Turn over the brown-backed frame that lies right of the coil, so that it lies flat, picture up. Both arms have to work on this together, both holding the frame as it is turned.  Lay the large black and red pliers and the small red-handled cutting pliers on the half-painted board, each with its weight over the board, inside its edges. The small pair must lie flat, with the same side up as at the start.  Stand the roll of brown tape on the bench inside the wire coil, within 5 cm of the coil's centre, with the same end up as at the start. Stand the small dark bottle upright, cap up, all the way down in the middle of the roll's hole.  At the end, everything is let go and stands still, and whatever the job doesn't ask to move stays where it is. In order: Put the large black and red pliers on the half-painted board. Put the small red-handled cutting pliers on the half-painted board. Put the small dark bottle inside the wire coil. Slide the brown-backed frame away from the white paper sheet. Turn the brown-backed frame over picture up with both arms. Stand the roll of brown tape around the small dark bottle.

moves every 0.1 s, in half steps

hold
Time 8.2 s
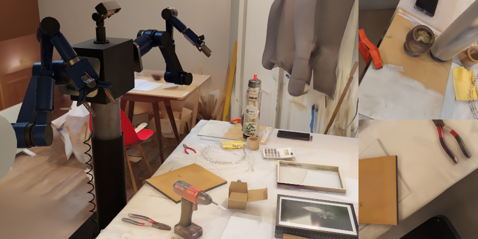C520 R439613587554582481425537445074 L544613823573563472498461408075

R502500501504504501500
R503502502509510501500
R505504503513516502500
R506504502518520502500
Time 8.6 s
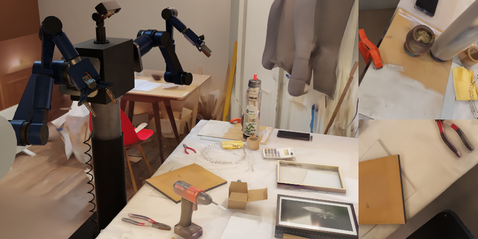C520 R440613588552584482420540454074 L544613823573563472498462408075

R507504500519524503500
R511506502521530504500
R513508502523534506500
R516510498524538507500
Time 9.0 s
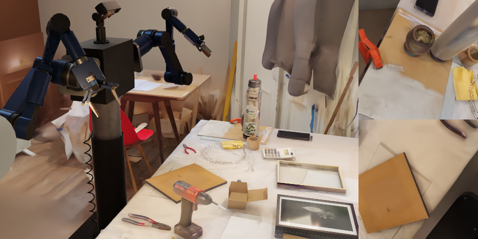C520 R443614588546587485412544482074 L544613823573563472498462408075

R519512496524540507500
R523516494524544507500
R524524492523546508500
R530528491523548508500
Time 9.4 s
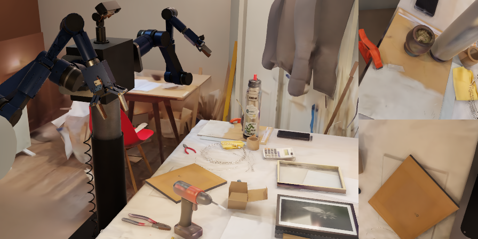C520 R449618587538592488411540521074 L544613823573563472498462408075

R532534488523552508500
R533540486523554508500
R533548486522554510500
R532554485521554509500
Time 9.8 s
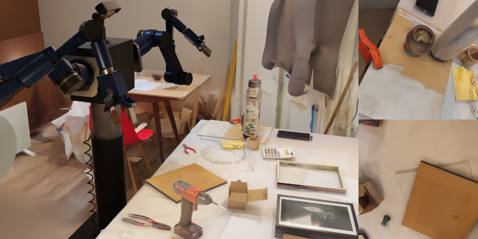C520 R457626585529595490427529562074 L544613823573563472498462408075

R531564482518554509500
R529572481517554511500
R524578482515554510500
R519584482513552509500
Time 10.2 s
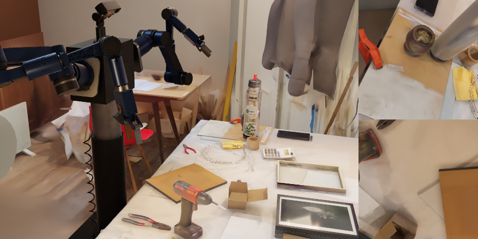C520 R464641581520598492458516589074 L544613823573563472498462408075

R515590481514552512500
R507590483512550511500
R500592486511546509500
R493596486509546511500
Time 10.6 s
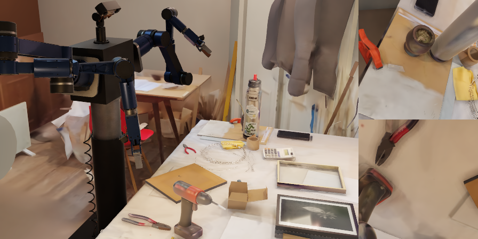C520 R466661578511599495494506600074 L544613823573563472498462408075

R487592487508542510500
R482590491506538509500
R478584493506536509500
R477576494506532509500
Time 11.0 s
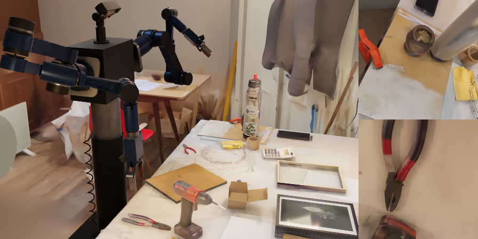C520 R463679576504600498522501597074 L544613823573563472498462408075

R477564494504528508500
R479556496504524505500
R482544498502520504500
R486530500502514504500
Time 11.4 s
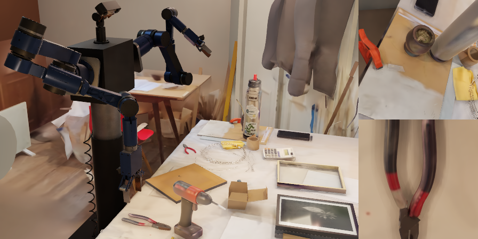C520 R460689575500600499538500592074 L544613823573563472498462408075

R490518501502506501500
R496506499
hold
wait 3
R506508494
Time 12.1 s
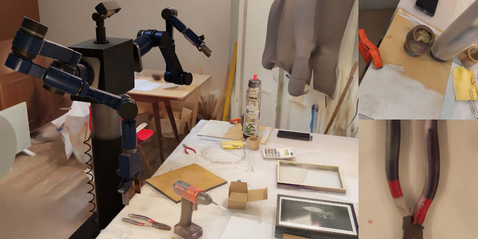C520 R459691575500600500540500592074 L544613823573563472498462408075

R514518490
R514520490
R512520493499502502500
R512522493
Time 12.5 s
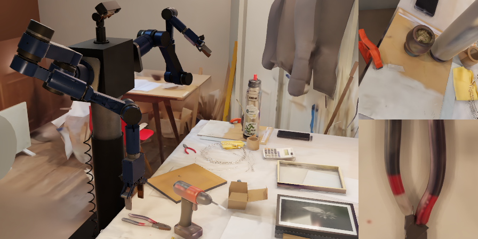C520 R462695573500600499541501591074 L544613823573563472498462408075

R511522495
R506524494
R506524494
R505524496
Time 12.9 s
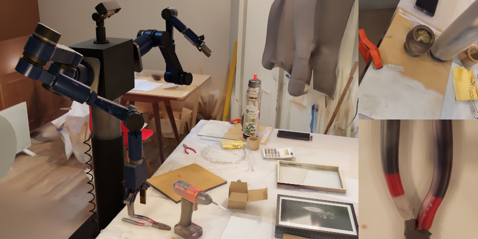C520 R464700572500600499541501591074 L544613823573563472498462408075

R504526498
R500526500
R499526502
R499524502
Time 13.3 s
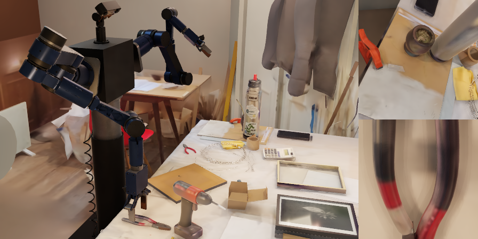C520 R464706572500600499541501591074 L544613823573563472498462408075

R498520499
R498516499
R500514500
R500506500502500501460
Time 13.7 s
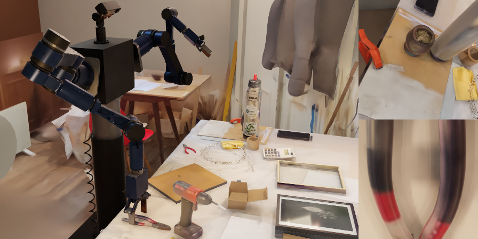C520 R464709571500600499541501591070 L544613823573563472498462408075

R499502502502500501460
R500500500500500500460
R500500500500500500460
R500500500500500500460
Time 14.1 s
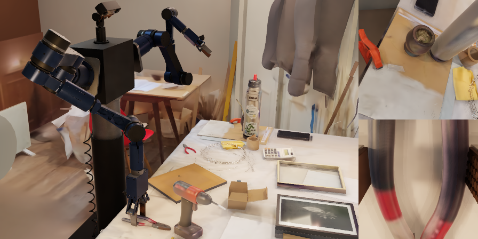C520 R465709571500600499541501591052 L544613823573563472498462408075

R500500500500500500460
R500496500
R500490500
R500482500
R500474500
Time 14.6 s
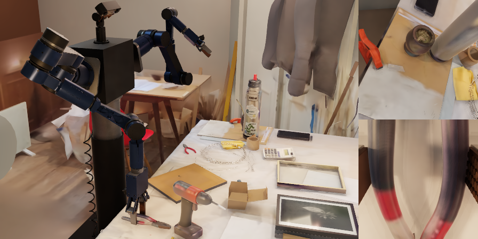C520 R464706571499600499541501591052 L544613823573563472498462408075

R501472498
R501472498
R502472501
R502472501
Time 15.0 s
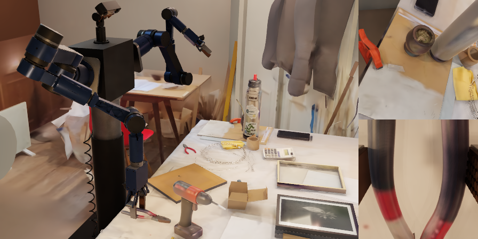C520 R464700571499600499541501591052 L544613823573563472498462408075

R503484499
R501496498
hold
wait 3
R506500506501498498490
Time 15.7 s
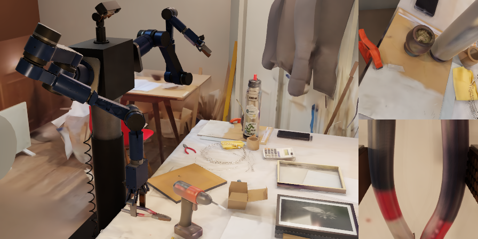C520 R465699571500600499541501591052 L544613823573563472498462408075

R520502520501492498490
R537506539503484499490
R554508560506474499490
R568508581506466499490
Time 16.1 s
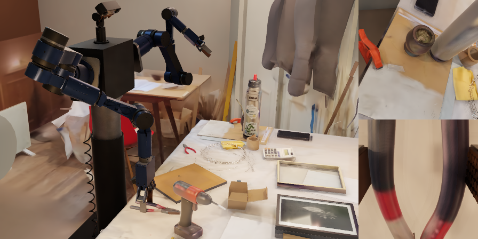C520 R473700581500600503526497596052 L544613823573563472498462408075

R580504601506460499490
R583502617507454497490
R585498633507450497490
R582492651506446499490
